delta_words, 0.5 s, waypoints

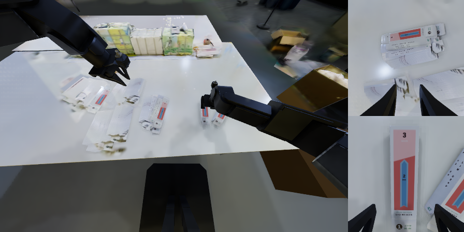R 201 464 331, 2 96 28, 100 1 -9, 71. L -189 255 307, 32 94 14, -34 25 -91, 28. Base. Camera 555, 0 86 50, 100 0 0

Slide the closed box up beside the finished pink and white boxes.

R right 3 down 33 away 1 tipnear 2 tipright 1 open 1 L right 0 open 1
